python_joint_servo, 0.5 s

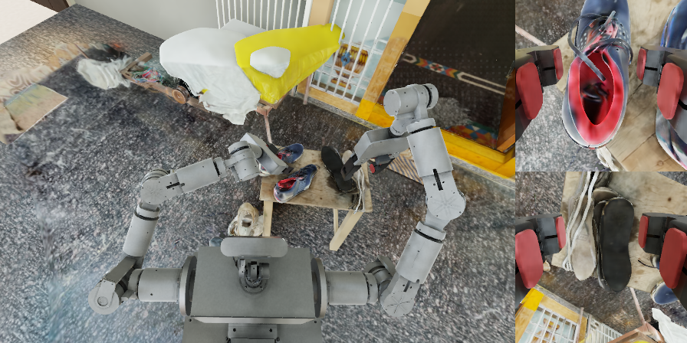R joints 44 74 145 36 130 -107 1, 442 -418 655, 11 2 -99, -23 97 0, 106. L joints -41 110 16 -51 -119 62 -21, 566 -111 558, 47 -37 -80, -76 -63 -15, 106. Camera -144 1 1586, 53 -1 -85, 1 -100 2
right.servo_j([0.771, 1.290, 2.534, 0.630, 2.271, -1.866, 0.020])
right.gripper.move(0.106)
left.servo_j([-0.711, 1.914, 0.273, -0.895, -2.069, 1.079, -0.366])
left.gripper.move(0.106)

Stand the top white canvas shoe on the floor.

right.servo_j([0.789, 1.269, 2.523, 0.677, 2.280, -1.842, 0.036])
left.servo_j([-0.755, 1.928, 0.226, -0.791, -2.107, 1.173, -0.300])
